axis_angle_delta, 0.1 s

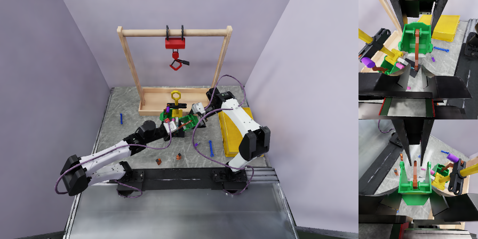R 243 -70 247, -25 87 -42, 90 37 23, 70. L 210 17 226, 47 -84 -26, -88 -42 -22, 34. Camera -184 0 968, 53 -1 -85, -1 -100 0

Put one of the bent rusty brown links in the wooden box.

right gripper: 2.9
left position: 0.0 0.0 0.0; rotation: -0.38 0.67 0.63 0.2; gripper: 3.4
